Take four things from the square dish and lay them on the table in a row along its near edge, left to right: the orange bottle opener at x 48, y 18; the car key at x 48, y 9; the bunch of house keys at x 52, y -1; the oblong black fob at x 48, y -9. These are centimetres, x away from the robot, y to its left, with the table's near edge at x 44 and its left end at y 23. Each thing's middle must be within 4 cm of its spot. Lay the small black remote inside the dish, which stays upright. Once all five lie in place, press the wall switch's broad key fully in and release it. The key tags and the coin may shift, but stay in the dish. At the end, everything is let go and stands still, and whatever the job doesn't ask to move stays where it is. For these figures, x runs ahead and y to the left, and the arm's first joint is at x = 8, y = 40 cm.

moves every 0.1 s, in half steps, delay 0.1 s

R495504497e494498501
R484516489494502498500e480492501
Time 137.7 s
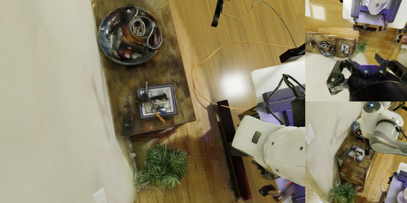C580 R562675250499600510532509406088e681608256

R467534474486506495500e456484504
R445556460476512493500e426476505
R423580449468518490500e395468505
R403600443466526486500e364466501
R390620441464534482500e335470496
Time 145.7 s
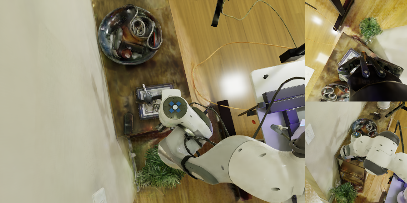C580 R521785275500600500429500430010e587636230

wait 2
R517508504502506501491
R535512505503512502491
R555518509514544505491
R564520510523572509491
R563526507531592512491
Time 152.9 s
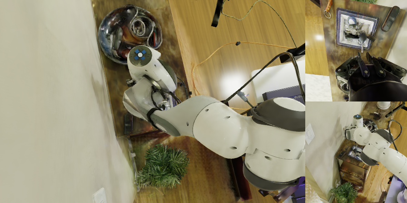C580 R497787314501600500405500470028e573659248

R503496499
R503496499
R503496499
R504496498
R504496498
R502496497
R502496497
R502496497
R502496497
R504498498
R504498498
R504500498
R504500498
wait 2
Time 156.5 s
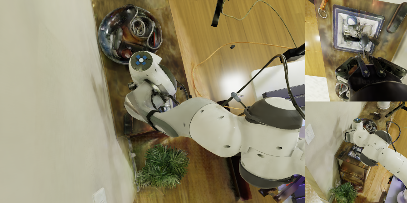C580 R498796312501600499404501471028e571664249

R491510506
R493504503
R497500501500500500472
R503502499500500500472
R506500499498500499476
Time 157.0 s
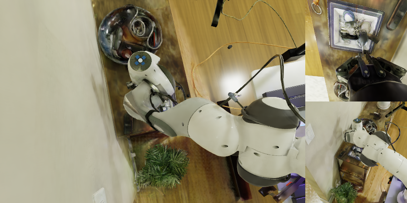C580 R496797314500600500404500472019e571666250

R506502499498500499486
R506502499498500499491
R506502499498500499492
R507502497498500499492
R507502497
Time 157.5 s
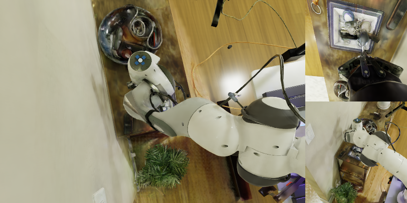C580 R496797314500600500404500472008e571666249

R509494497
R513486495
R519468494
R524450490
R531434487
R530416484
R528418480
R528426478
R525444481499494497492
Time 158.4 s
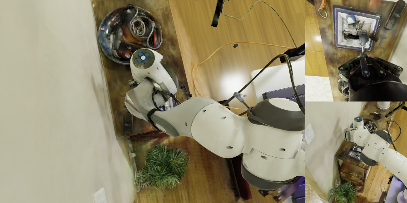C580 R498791314499600500403499474008e572661248

R523458484499494497492
R521466488499494497492
R518470491499494497492
R517470493499494497492
R515470493499494497492
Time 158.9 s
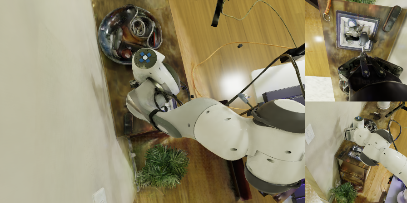C580 R500788313499600500403499474008e573657247

R511472491
R508480491
R506488495
R504498498
R501504503
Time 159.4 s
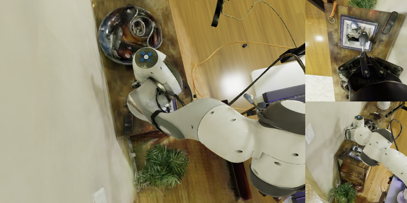C580 R501784311500600499404500472008e575654246

R498506503
R498506503
R495506504
R495506504
R495506504
R495506504
R495506504
R495504504
R495504504
R493502503
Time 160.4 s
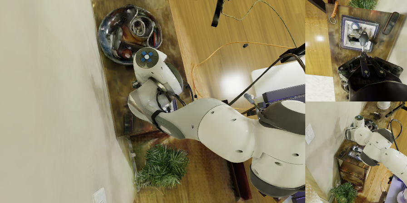C580 R502785311501600499404500472008e575654246

R493500503
R495500504
R498500503
hold
hold
